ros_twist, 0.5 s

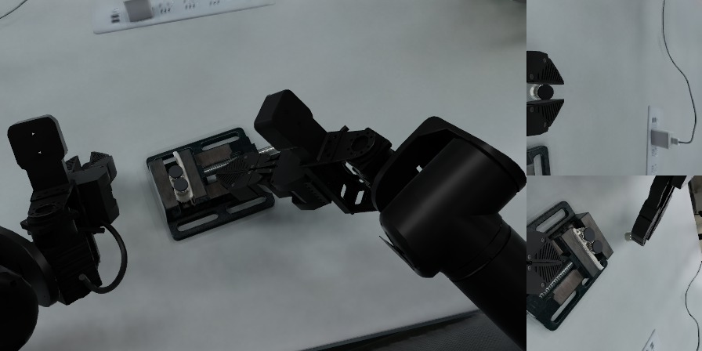R 541 -16 45, 42 61 -67, 83 -56 0, 0. L 600 169 50, 72 4 -69, 6 -100 0, 18. Camera 155 24 780, 46 -10 -88, -22 -98 0

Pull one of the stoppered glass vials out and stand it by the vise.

right_twist: {linear: {x: 0.000, y: 0.000, z: 0.000}, angular: {x: 0.00, y: 0.00, z: 0.00}}
right_gripper: {position: 0.000}
left_twist: {linear: {x: 0.000, y: 0.000, z: -0.011}, angular: {x: 0.00, y: 0.00, z: 0.00}}
left_gripper: {position: 0.000}
